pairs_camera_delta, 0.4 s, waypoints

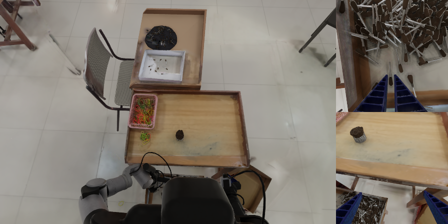R 251 328 1080, -13 -48 87, 99 -15 7, 103. L -53 442 1317, 34 44 83, -13 90 -42, 13. Camera 1221, 0 -42 -91

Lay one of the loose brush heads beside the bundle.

L: position x=-1 y=+3 z=+9 rotation rx=+0.2 ry=+0.0 rz=+0.5 grip=-1
